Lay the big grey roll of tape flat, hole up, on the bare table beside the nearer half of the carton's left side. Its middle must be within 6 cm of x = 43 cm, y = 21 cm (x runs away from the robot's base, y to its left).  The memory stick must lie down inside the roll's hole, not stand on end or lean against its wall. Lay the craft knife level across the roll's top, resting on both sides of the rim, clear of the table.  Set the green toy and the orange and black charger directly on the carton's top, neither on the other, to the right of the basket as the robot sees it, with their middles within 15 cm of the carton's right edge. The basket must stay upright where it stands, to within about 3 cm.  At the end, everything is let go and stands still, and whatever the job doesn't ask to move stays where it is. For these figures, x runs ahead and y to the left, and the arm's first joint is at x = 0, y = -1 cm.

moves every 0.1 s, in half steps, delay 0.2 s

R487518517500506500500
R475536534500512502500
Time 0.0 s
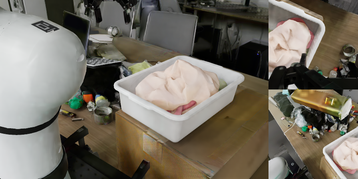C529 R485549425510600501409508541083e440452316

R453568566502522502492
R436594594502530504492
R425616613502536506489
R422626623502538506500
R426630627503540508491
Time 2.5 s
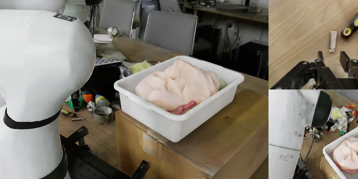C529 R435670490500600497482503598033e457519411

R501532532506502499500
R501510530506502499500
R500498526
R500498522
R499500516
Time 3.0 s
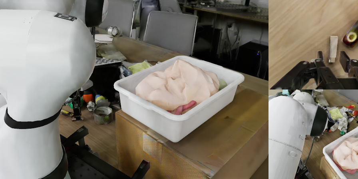C529 R435676492500600498483501598033e456529412

R501502512
R501504508
R502504504
hold
hold
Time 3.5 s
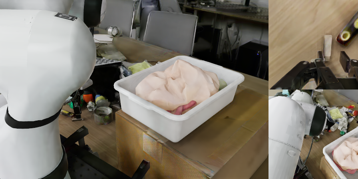C529 R435676494500600500483500599033e455529412

hold
hold
hold
R498504498500502500500
R496508498498506500500
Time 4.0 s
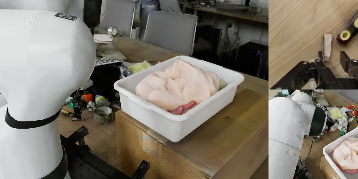C529 R435676494500600500483500599033e455530412

R496514496
R494518497
R496518498
R496516498
R498514500
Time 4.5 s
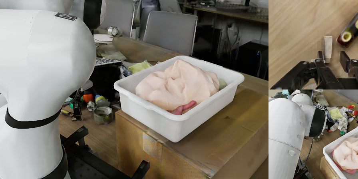C529 R435678494500600500484500599033e455531412

R500512500
R500512502
R500512502
R500514500
R500518498
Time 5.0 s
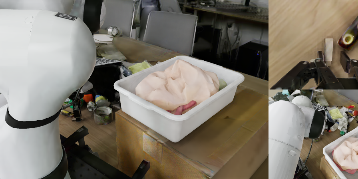C529 R434680494500600500485500599033e454533412

R500520496
R500500500500500500500
hold
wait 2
R500500500500500500466
R500500500500500500466
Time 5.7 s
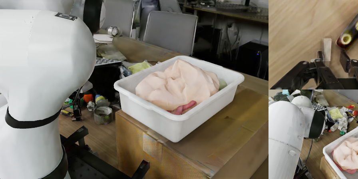C529 R434680495500600500485500599032e454533412

R500500498500500500469
R500502498500500500478
R500496496500500500486
R500496496500500500486
R500496496500500500486
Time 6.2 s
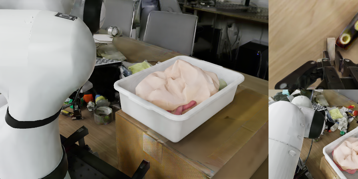C529 R434680495500600500485500599014e454533412

R500496496
R500496496
R499496494
R501496494
R501496494
R501496494
R501496494
R501496494
R502496496
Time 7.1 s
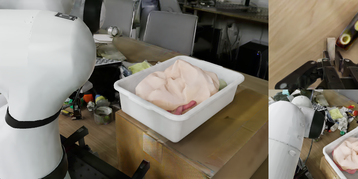C529 R434680495499600501485499599014e454533412

R502496496
R502496500
hold
R500496502
hold
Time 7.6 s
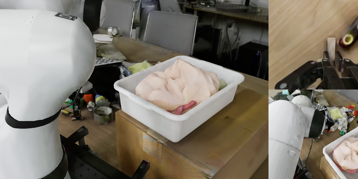C529 R434679494499600500484500599014e454533412

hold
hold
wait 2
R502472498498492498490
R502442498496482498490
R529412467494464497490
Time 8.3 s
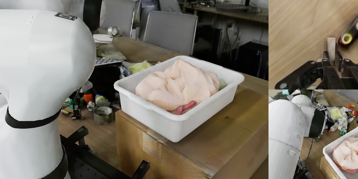C529 R434678494500600501483499599014e455528412

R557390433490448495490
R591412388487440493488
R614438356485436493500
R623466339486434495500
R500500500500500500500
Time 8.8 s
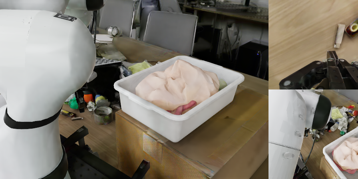C529 R445665485504600497458505591000e459517411

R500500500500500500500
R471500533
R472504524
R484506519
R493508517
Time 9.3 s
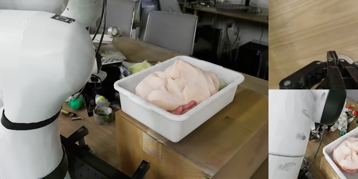C529 R450663477504600495451507587000e464508409

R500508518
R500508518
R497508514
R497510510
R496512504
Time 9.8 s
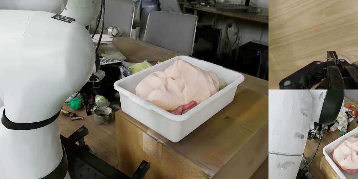C529 R451663479505600495451506587000e463509409

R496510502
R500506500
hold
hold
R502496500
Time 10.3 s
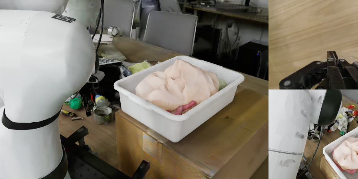C529 R450665480505600495452507587000e463511410

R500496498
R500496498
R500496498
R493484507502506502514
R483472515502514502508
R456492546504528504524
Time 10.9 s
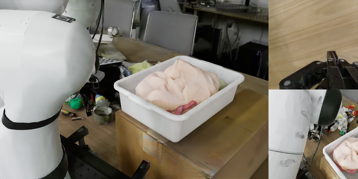C529 R450665480505600495452507587002e462511410

R430514572506538505515
R413542586508540505529
R407572590508540505520
R437586565506528503512
R470592545504516502500
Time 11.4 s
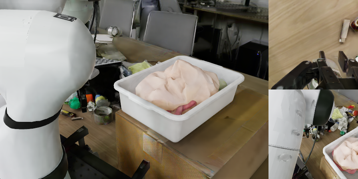C529 R437666491501600498473502596038e457518411

R496570528502508500500
R510544521
R511520517
R507506515
R503500510
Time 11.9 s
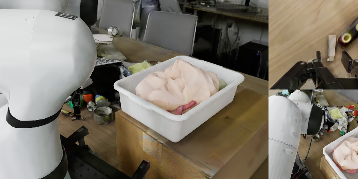C529 R435676495501600499477501597040e453530412

R502502506
R500504500
R500506498
R500506496
hold
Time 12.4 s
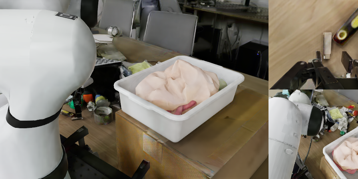C529 R435676496501600499478501598040e453531412

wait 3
R500504502
R500510500502502502500
R500512500
R500514500
R500514502
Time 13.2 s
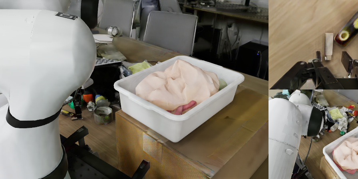C529 R435677495501600499479502598040e453532412

R498514504
R498514504
R499514506
R499514506
R499514506
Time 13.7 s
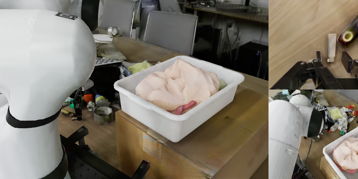C529 R436679495501600498479502598040e453533412

R499514506
R497514506
R497516506
R496520504
R500500500500500500500
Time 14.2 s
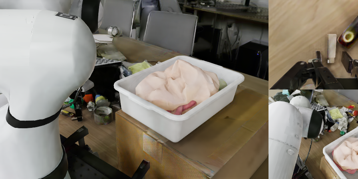C529 R436680495501600498479502598040e453534412

hold
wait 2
R500500500500500500460
R500500500500500500460
R500500500500500500463
R500496496500498500472
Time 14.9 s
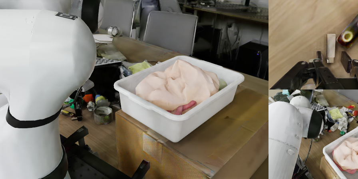C529 R436680495501600498480502598028e453534412

R500500500500500500500
R500500500500500500505
R500500500500500500505
R500500500500500500505
hold
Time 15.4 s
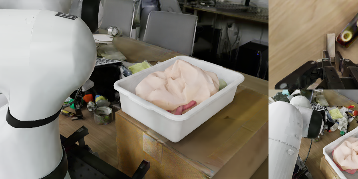C529 R436680495501600498480502598019e453534412

hold
R500500500500500500481
R500500500500500500481
R500500500500500500483
R500500500500500500486
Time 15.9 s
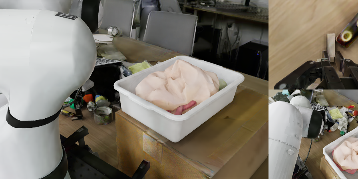C529 R436680495501600498480502598014e453533412

R500500500500500500486
R500500500500500500486
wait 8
R502470498498490500490
R502442498498482498490
R529408467496464496490
R556382431492452495490
R593398384488442495490
R618424350488438495490
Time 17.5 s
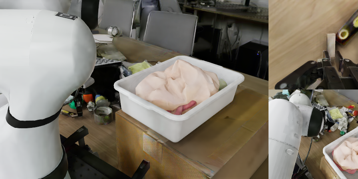C529 R437673496502600499469502595014e455528412

R628450329488434497490
R627468321490434497490
R616482328492436499490
R605490339494438499490
R574512375496454500490
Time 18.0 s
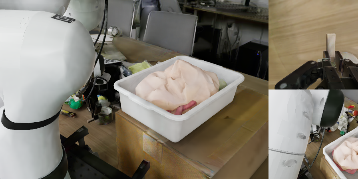C529 R462668472508599492438511577014e465511409

R546534408498468502490
R519546444500480502490
R503556470502486504490
R495544484504488502490
R492528497504490502490
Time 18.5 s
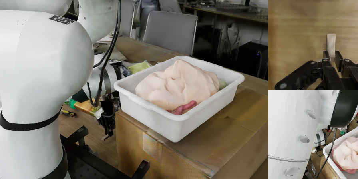C529 R474676454510599490426514566014e471510408

R492512505504490502490
R495502508504490500490
R495498508504492500490
R494498504504492502490
R496500502502492502490
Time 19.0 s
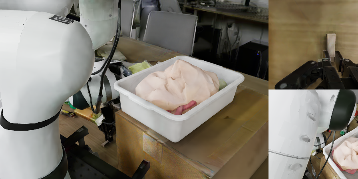C529 R474678454510599491425513565014e471513409

hold
hold
R500500496
R500500496
R500500496
